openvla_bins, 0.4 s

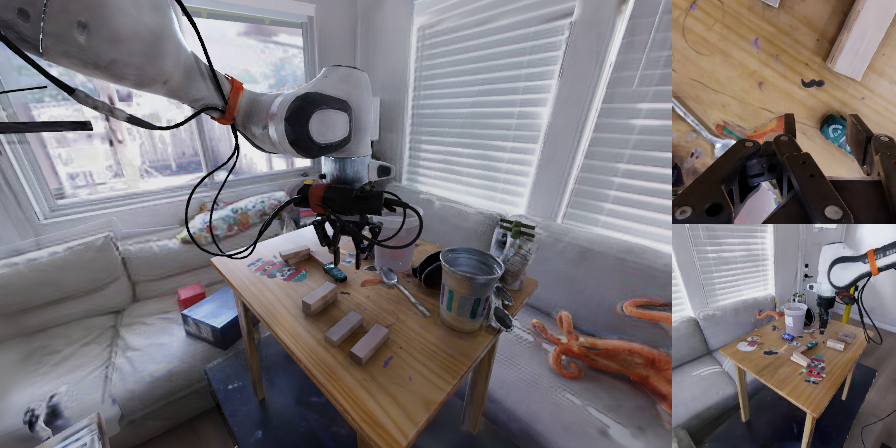R 24 77 566, 3 92 39, -95 -10 30, 42. Camera 356, -2 -92 -38

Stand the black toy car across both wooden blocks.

116 121 146 126 43 93 122
